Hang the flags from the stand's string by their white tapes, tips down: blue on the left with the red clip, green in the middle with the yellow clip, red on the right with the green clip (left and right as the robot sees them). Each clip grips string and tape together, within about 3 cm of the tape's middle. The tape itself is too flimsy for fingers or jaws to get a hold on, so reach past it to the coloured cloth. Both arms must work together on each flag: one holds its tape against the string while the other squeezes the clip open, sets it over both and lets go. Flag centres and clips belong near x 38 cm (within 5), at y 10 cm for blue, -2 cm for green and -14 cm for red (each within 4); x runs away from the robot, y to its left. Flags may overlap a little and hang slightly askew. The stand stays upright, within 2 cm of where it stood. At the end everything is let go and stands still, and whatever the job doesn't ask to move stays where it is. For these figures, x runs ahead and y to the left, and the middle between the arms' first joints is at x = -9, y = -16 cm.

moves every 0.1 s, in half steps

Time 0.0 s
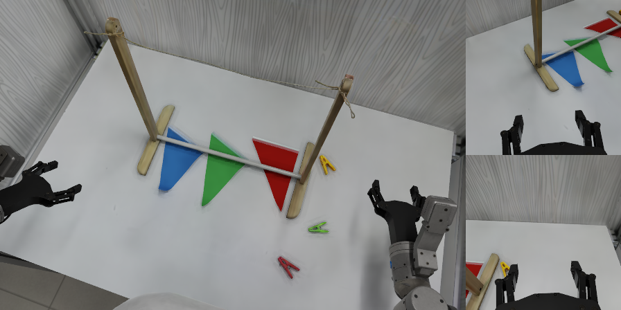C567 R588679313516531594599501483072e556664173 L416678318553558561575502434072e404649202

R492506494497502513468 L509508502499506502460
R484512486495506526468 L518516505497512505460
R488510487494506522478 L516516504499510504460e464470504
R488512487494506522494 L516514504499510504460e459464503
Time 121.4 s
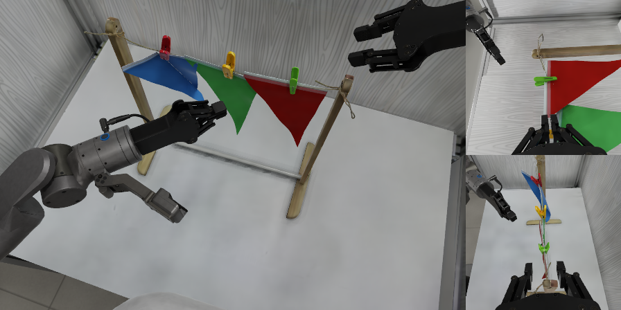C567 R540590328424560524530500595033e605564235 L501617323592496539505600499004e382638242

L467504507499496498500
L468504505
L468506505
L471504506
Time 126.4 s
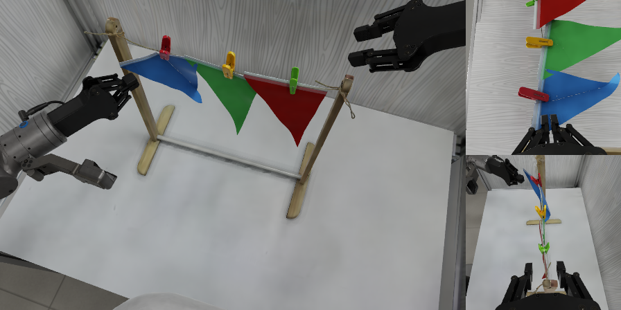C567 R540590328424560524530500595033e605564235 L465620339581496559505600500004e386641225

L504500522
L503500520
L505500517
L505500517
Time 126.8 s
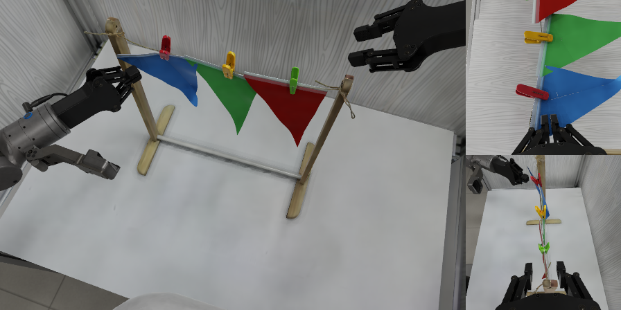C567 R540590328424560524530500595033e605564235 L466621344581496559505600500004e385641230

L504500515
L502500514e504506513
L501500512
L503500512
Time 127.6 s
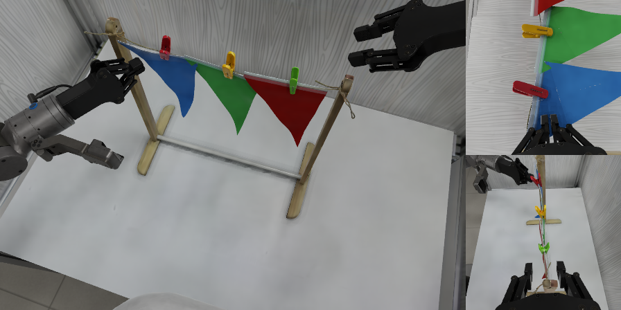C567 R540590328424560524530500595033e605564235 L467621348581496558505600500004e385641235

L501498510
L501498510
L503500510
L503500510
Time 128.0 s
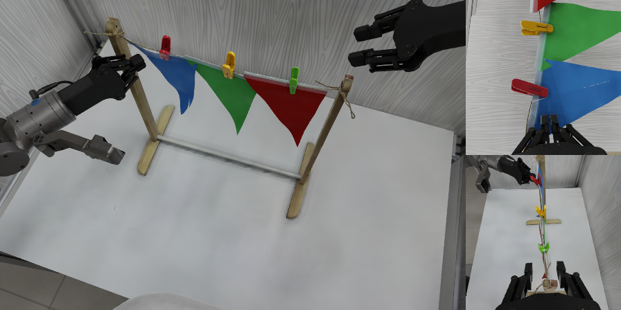C567 R540590328424560524530500595033e605564235 L467621349581496559505600500004e384641236

L503500510
L503498510
L502500508
L501500504
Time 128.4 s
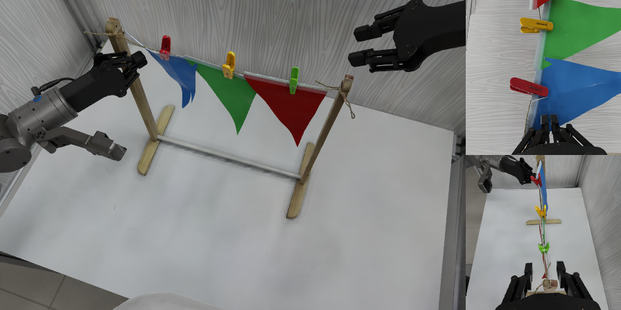C567 R540590328424560524530500595033e605564235 L468621351581496559505600500004e384641238

L501500502
hold
hold
hold
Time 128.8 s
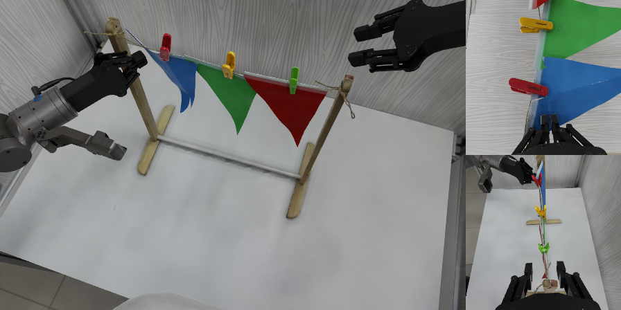C567 R540590328424560524530500595033e605564235 L468621351581496558505600500004e384641238

hold
hold
hold
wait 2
L492498492
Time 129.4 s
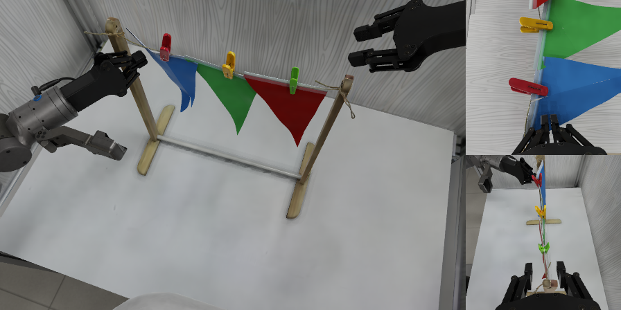C567 R540590328424560524530500595033e605564235 L468621351581496558505600500004e384641238

L484498482
L482500474
L482500474
L483500476
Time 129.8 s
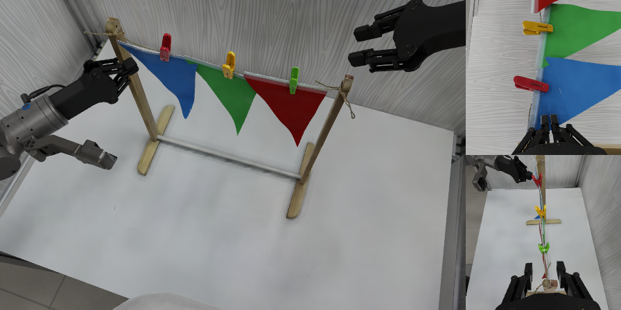C567 R540590328424560524530500595033e605564235 L464621347581496559505600500004e385641233

L483498478
L486500479
L490500486
L492500488
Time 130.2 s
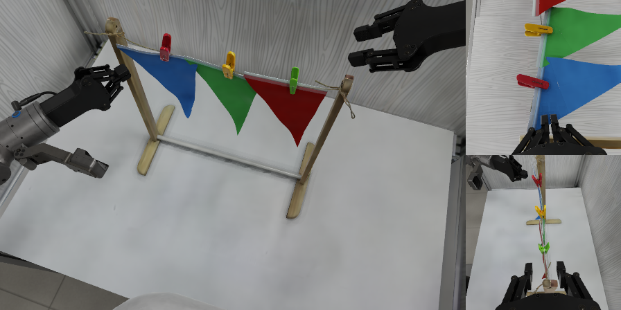C567 R540590328424560524530500595033e605564235 L461620344581496559505600500004e385642229

L492498486
L489500484
L489500484
L492500486
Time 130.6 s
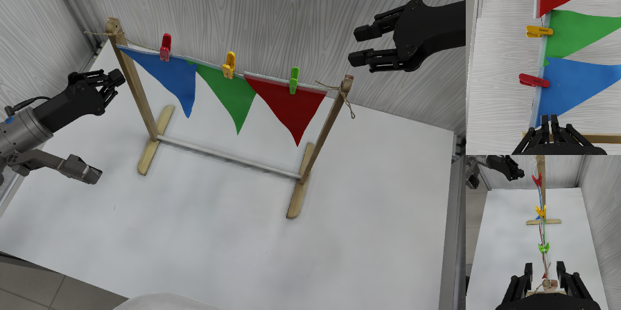C567 R540590328424560524530500595033e605564235 L459620341581496559505600500004e386642225

L492500488
L493500490
L493500491
L495500491
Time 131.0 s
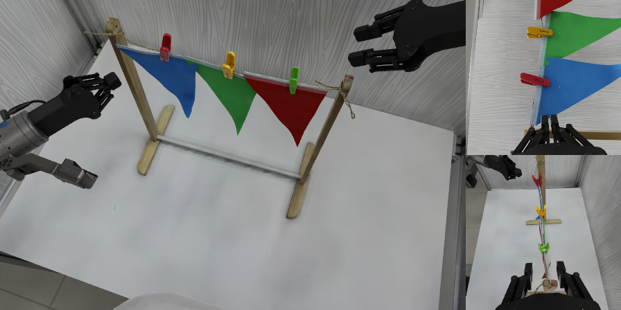C567 R540590328424560524530500595033e605564235 L458620339581496559505600500004e386642223

L495500491
L495500491
L495500491
L495500491
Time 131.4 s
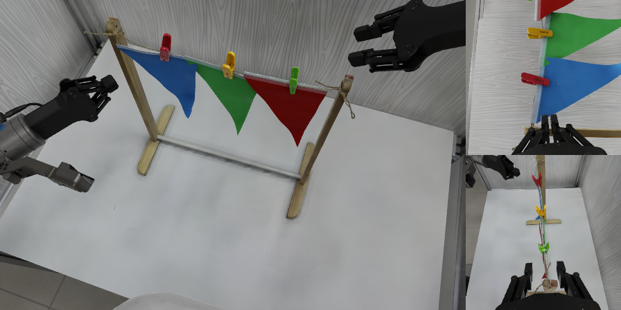C567 R540590328424560524530500595033e605564235 L457620338581496559505600500004e387642222

L495500491
L495500491
L495500491
L495500491
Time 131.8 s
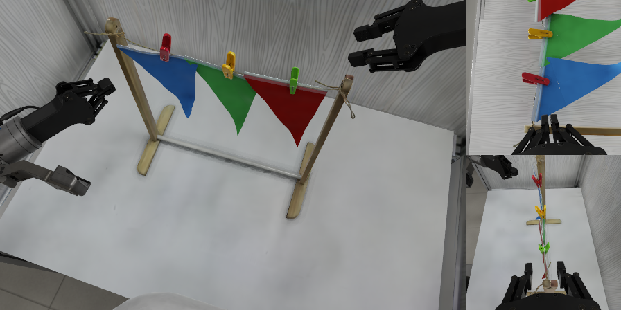C567 R540590328424560524530500595033e605564235 L456620337581496559505600500004e387642220

L495500491
L498500492
L499500496
hold
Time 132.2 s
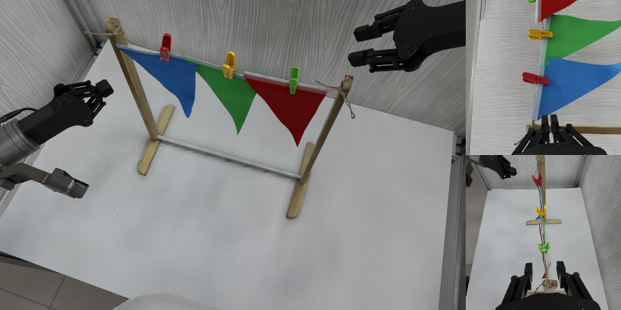C567 R540590328424560524530500595033e605564235 L455620336581496559505600500004e387642219

hold
L501500498499500498536
L501500498499500498536
L501500498500500500526
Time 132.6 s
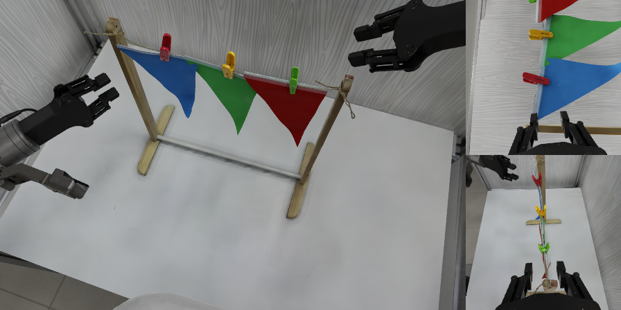C567 R540590328424560524530500595033e605564235 L455620336581495559506600500035e388642219

L500500500500500500508
hold
hold
hold
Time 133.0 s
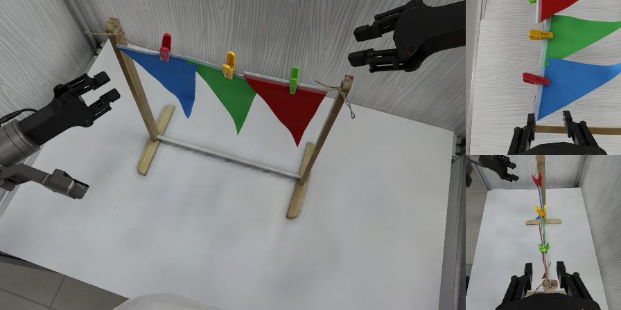C567 R540590328424560524530500595033e605564235 L455620335581495559505600500039e388642219

hold
hold
hold
hold
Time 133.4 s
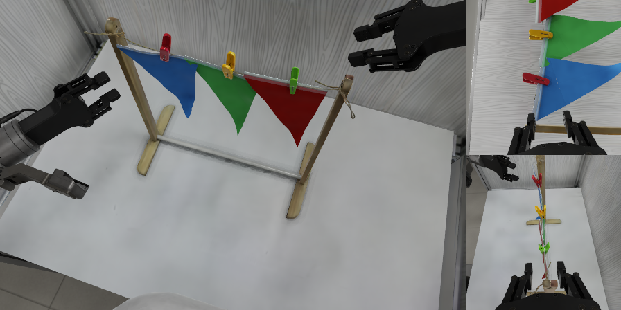C567 R540590328424560524530500595033e605564235 L455620336581495559506600500039e388642219

hold
hold
hold
hold
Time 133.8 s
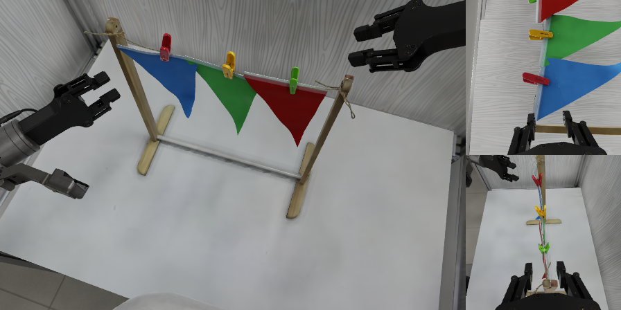C567 R540590328424560524530500595033e605564235 L455620336581495559506600500039e388642219

hold
hold
hold
hold
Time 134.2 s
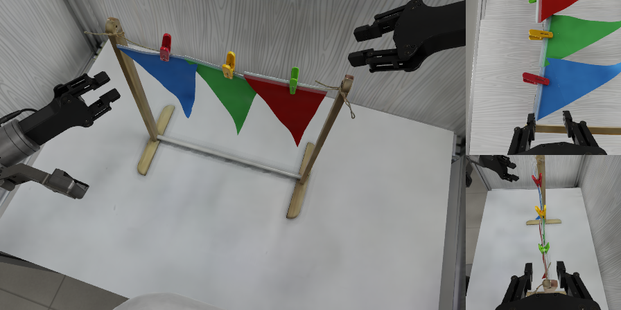C567 R540590328424560524530500595033e605564235 L455620336581495559506600500039e388642219

done
